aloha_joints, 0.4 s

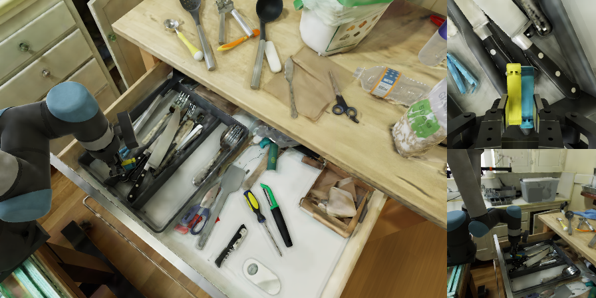R joints -213 -80 156 -166 -91 -5, 293 -33 -106, -1 -1 -100, -46 -89 1, 23. Camera 232 -451 612, 35 29 -89, 64 -76 1
[-3.712, -1.388, 2.730, -2.902, -1.584, -0.088, 0.27]

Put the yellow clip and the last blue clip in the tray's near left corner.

[-3.545, -1.411, 2.820, -2.980, -1.572, -0.425, 0.00]
